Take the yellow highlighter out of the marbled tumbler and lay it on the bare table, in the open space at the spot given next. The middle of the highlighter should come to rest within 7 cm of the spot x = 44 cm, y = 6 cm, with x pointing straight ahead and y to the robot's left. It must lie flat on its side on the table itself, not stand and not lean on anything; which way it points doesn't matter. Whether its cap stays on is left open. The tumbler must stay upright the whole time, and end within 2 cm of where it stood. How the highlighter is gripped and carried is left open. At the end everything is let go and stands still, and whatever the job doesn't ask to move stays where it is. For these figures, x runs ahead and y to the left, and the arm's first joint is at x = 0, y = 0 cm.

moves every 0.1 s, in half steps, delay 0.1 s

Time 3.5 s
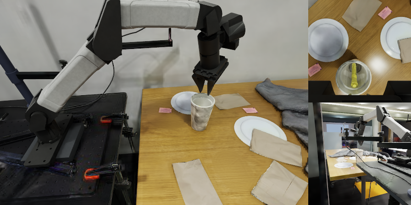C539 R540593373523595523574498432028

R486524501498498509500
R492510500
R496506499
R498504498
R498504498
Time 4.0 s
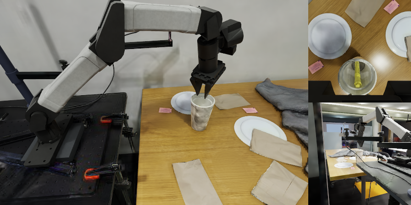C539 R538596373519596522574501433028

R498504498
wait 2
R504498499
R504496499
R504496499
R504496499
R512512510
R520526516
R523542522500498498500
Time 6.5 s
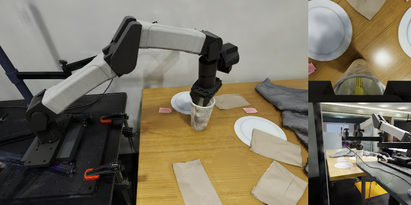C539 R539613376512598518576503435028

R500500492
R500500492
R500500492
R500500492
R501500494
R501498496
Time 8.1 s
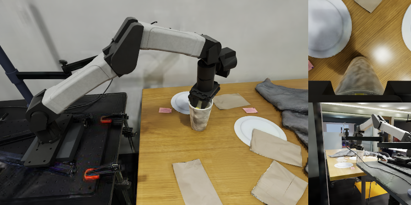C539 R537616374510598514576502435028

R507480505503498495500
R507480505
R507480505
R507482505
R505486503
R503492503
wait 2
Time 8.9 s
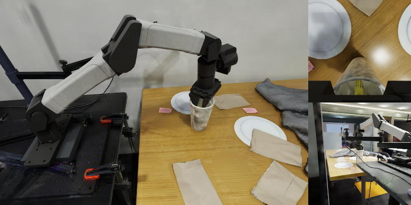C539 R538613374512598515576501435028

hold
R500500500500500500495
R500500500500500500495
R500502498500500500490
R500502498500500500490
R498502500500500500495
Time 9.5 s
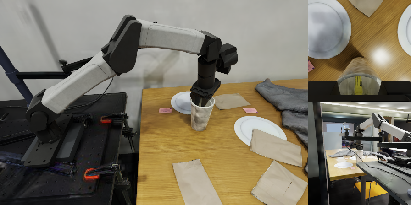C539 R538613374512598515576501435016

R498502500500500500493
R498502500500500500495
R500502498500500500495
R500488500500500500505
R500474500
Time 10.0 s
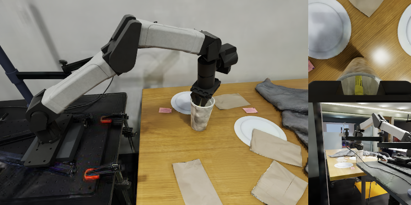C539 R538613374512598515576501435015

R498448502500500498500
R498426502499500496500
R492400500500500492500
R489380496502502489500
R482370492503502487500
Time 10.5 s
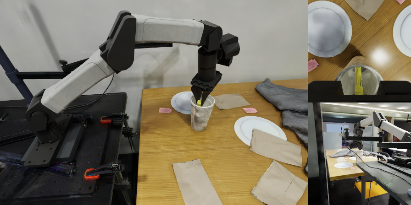C539 R538603374515598516576499435015

R475374489504502489500
R471388488504502491500
R469400488503502495500
R474446491
R480480494
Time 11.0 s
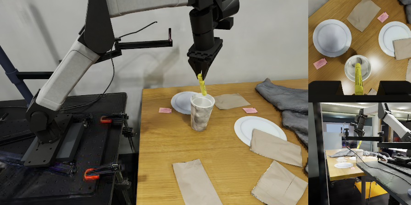C539 R535576374527594520576492435015

R487502497497500507500
R491508498499500506500
R496508499
R500506500
R500506500
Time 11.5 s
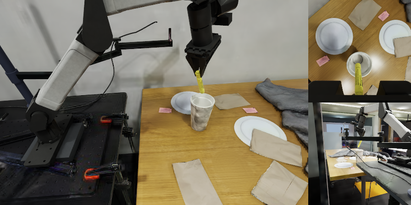C539 R533574373525595519576493435015

R502506502
R502510502
R502512502
R500514500
R500514500
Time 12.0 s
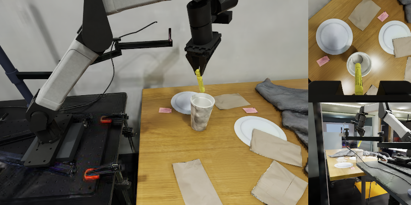C539 R533573373526595519576493435015

R500514500
R479510480507494505500
R457502460517490504500
R453490455519488502500
R465464450528488488500
R478460458534484476500
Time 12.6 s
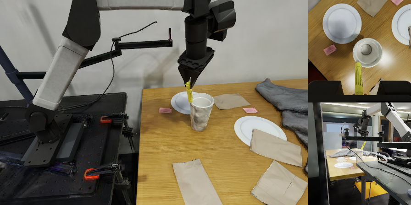C539 R525580366514596524577505437015

R464478457536480478500
R478484472529484481500
R491504479528482478500
R499522486529482475500
R488540482534480476500
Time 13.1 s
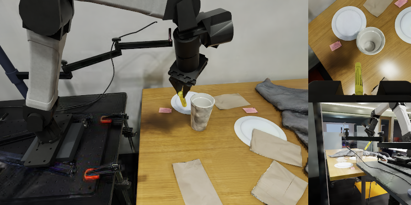C539 R517583357515590541581513443015

R497522486528484478500
R512522487527486472500
R521526495527486465500
R516544497532484467500
R514530497525488472500
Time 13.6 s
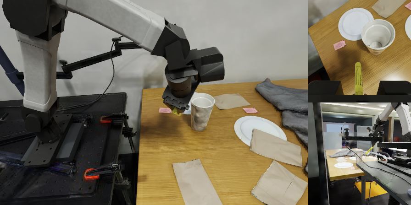C539 R513596353515581557585518451015

R522534497524490470500
R525550503526488468500
R517574502529488471500
R510564500524492478500
R515562501523492475500
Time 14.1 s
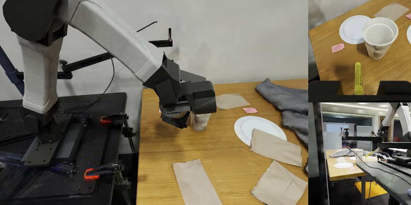C539 R513608351521569569589516457015

R523556503524492468500
R525556503523492466500
R518566500524494468500
R517564502524496468500
R517540504518496471500
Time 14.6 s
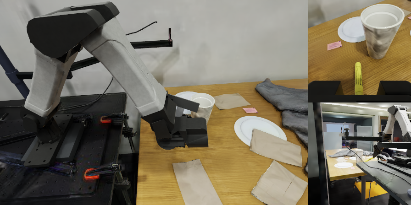C539 R514623350526557578591512461015

R517530502515496474500
R518520500511496475500
R516518499509498477500
R507522496505498485500
R503522495502500489500
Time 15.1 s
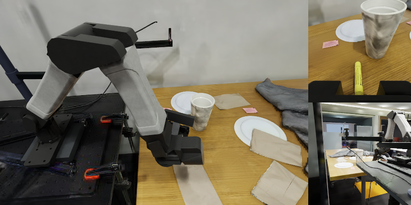C539 R515631351531546583593505463015

R499524494499500494500
R498524492
R496524491
R498524490
R500522490
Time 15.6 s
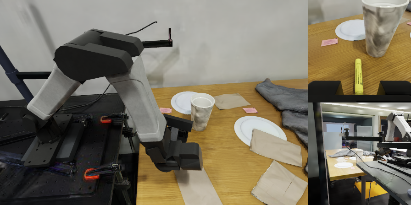C539 R515634351531544584593504463015

R500520492
R502514491
R504508491
R504504491
R504504491
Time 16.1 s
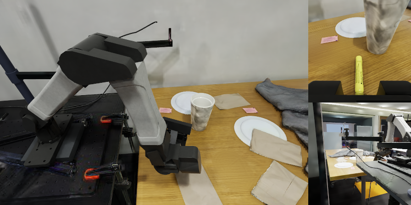C539 R515637350531544584593504463015

R505504493
R505504493
R504504491
R503504493
R503504493
R501504496
R499504496
R498504498
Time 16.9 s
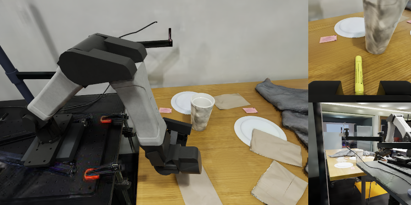C539 R515637350532544584593503463015

R498504498
hold
hold
hold
hold
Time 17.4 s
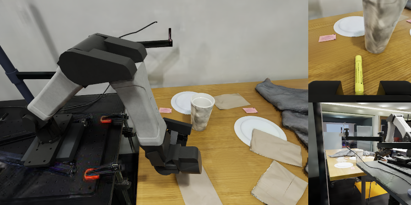C539 R516637349532545583593502463015

hold
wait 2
R496500501502500500540
R496498501502500500540
R496480499502498500540
R499458496504498499527
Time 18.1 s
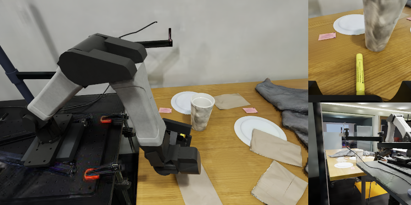C539 R515638349532547582593502462054

R494416481504498499513
R493374469
R497340456502498491500
R491332451502498491500
R490380472505496495500
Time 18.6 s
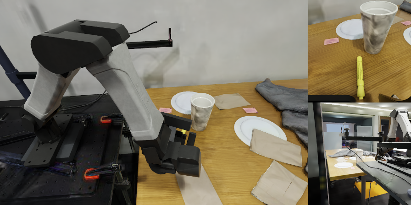C539 R513625342533548581592503461074

R489428494506494499500
R488462513508494500500
R493470516508494500500
R503470514507496496500
R507470513507496492500
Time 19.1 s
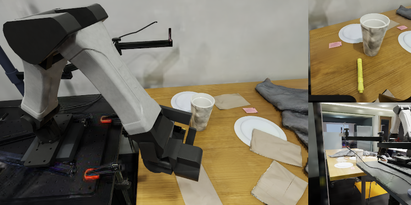C539 R510616338532548582592505461074

R512470510504498491500
R514472507504498491500
R513476505502498491500
R511484504
R504492501
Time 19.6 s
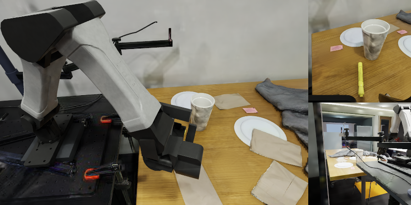C539 R511613339532545583593503462074

hold
hold
hold
hold
hold
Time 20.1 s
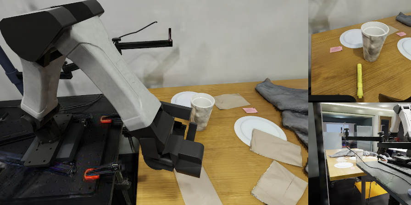C539 R512612340532545583593502463074

hold
hold
hold
hold
hold
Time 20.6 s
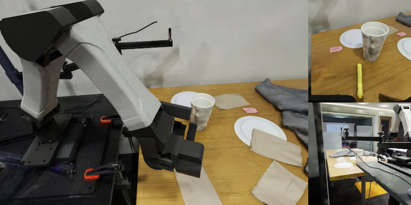C539 R512612340532545583593502463074

hold
hold
hold
hold
hold
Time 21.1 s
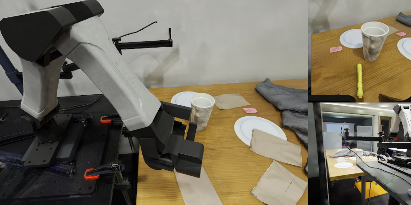C539 R512612340532545583593502463074

done
